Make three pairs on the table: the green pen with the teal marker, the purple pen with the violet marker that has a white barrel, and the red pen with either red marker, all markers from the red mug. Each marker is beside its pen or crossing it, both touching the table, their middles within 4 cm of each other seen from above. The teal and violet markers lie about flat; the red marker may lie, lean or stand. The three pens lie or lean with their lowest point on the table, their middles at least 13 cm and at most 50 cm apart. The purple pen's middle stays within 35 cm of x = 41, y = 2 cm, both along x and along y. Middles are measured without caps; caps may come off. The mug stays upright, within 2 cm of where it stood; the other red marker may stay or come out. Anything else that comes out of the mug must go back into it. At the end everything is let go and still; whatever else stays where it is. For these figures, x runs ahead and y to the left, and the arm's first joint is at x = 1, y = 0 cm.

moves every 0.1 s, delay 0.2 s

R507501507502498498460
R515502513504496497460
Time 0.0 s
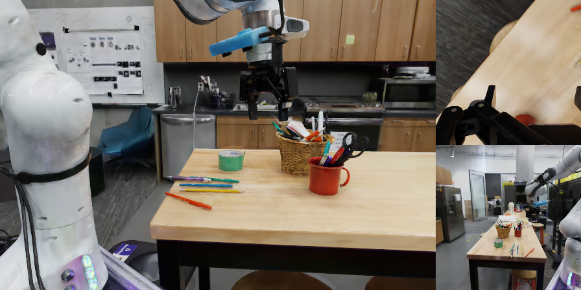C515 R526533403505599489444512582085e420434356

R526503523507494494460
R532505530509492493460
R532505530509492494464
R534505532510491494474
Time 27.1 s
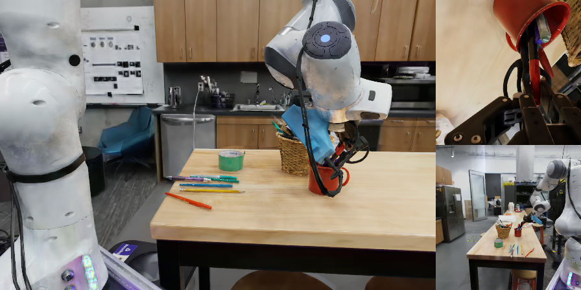C515 R578546419542565563464448577012e456438375

R481426498
R461438502
R448458504
R443474504
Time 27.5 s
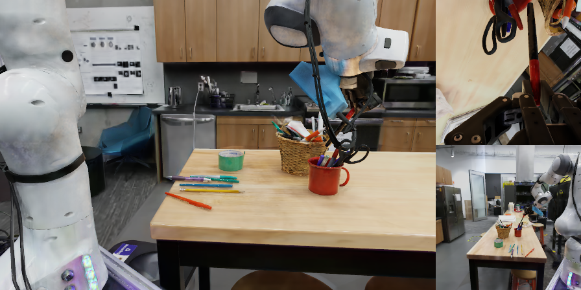C515 R579523417543564564464447577012e445435371

R446485503
R454490501
R466493499498501501490
R473494498497502501490
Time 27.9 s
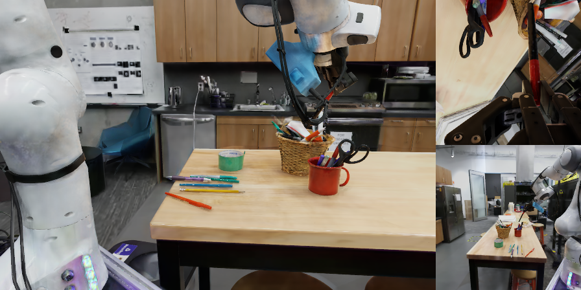C515 R566515420542563566464446576012e431433368

R478495498497502501490
R481495498497502501490
R484494498497502500490
R486494497497502500490
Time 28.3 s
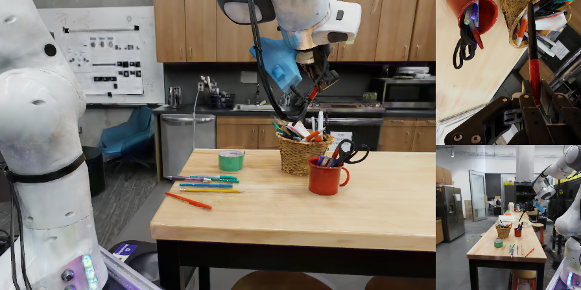C515 R559514421541563566463445575012e423433366

R487494497497503500490
R488495498497503500490
R488495498496503500490
R491495498496502500490
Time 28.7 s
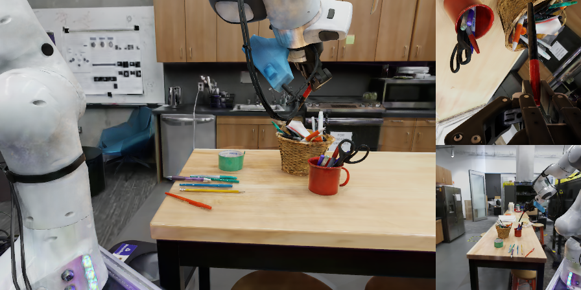C515 R555513422541563566463445575012e419434365

R494496497497502501490
R497496496497503501490
R498497496497503501490
R498497496497502500490
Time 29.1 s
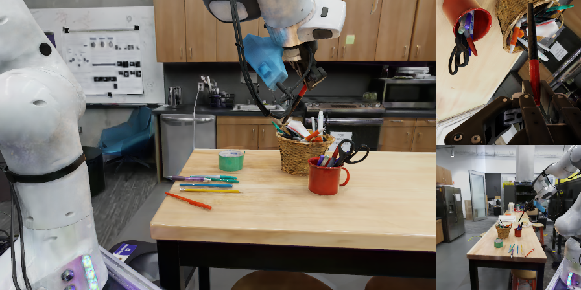C515 R553512422541563566463445575012e417434365

R499497496497502500490
R499497497498502500490
R499498499
hold
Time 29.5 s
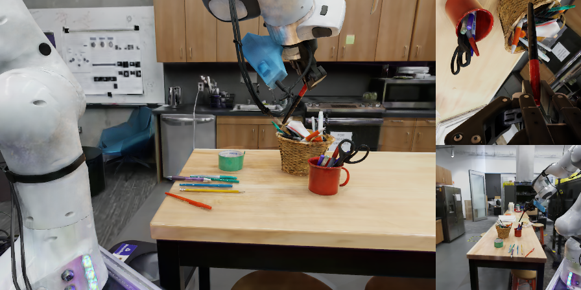C515 R553512421541564565464446576012e416434365

hold
hold
hold
hold
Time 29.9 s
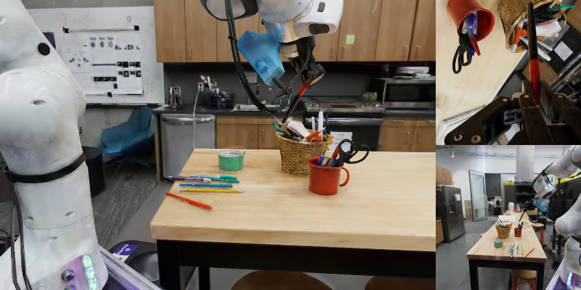C515 R553511421542564564465447577012e415434365

hold
R496505499499501503490
R490511498499502506490
R480521496498504512490
R471528494497505516490
R473524494497504514490
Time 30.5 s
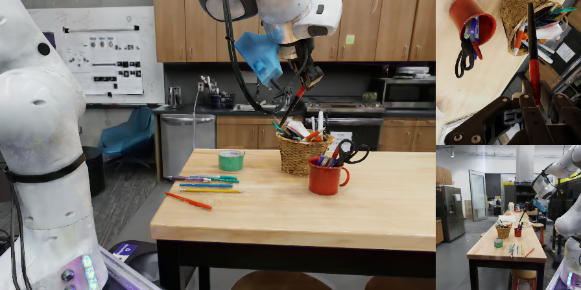C515 R551514421541566563468446578012e415434365

R469525493498505515490
R467526492498505517490
R467525491498505517490
R465527491498505518490
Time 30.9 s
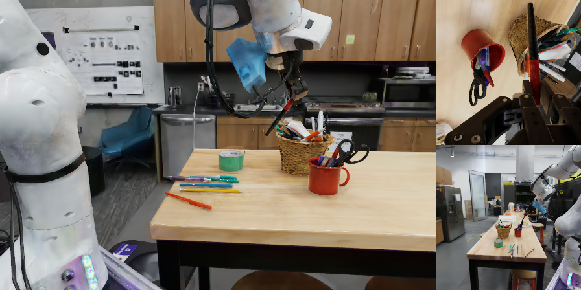C515 R544522420534574558480445581012e413435365

R464529491498506519490
R466527491498506518490
R465528491498506519490
R464529491498506520490
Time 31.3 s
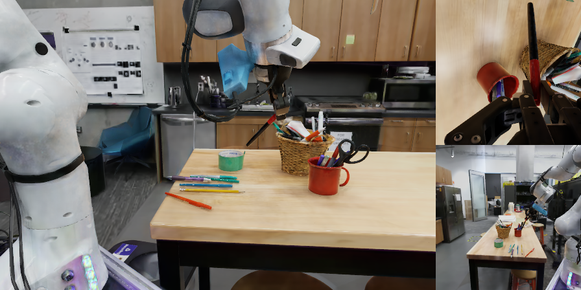C515 R535531418524580555495445583012e411435366

R467526492498506518490
R466527492497506519490
R465529492497506519490
R468526493498506518490
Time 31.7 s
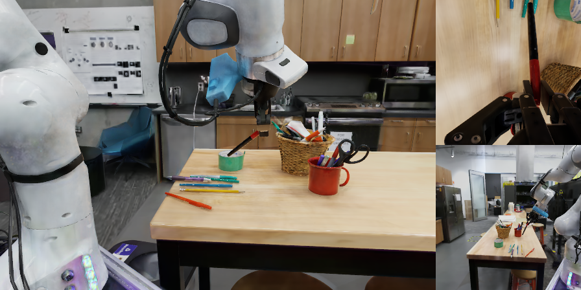C515 R525540417512585551510448585012e411435367

R467528493498506519490
R466530493498506520490
R469528493498506519490
R469530493497506520490
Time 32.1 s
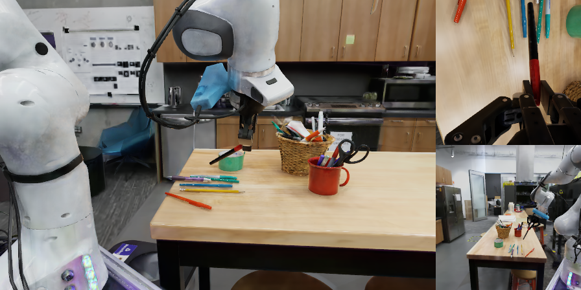C515 R515549415501588548523453585012e411435368

R468531494497506521490
R471529495498505520490
R475531496498505519490
R480531497499505517490
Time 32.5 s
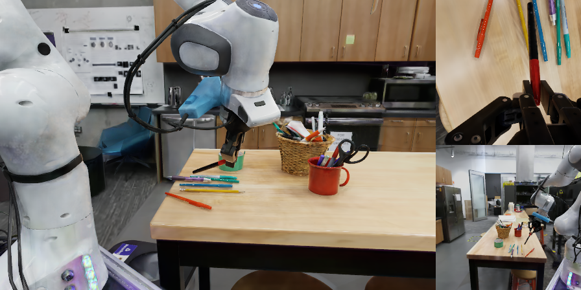C515 R506558413488588546536461585012e415435369

R483529498499504516490
R487524499500504513490
R493521500500503511490
R498517501501503508490
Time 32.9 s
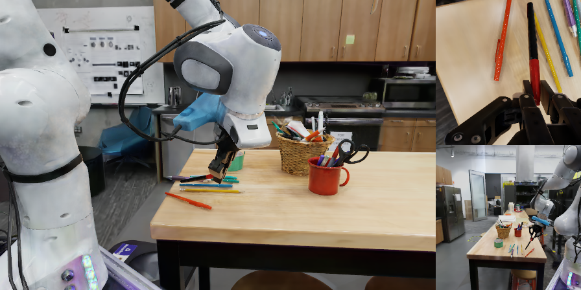C515 R499567412478587544545469584012e422434370

R502514503501502507490
R505512504502502505490
R507510505502502504490
R507510505502503504490
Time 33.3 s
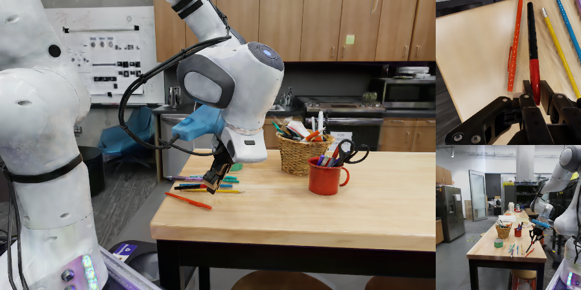C515 R496573411472586543548474584012e429433371

R507509505502503504490
R507506506503502503490
R508505507503502502490
R508503507503502502490
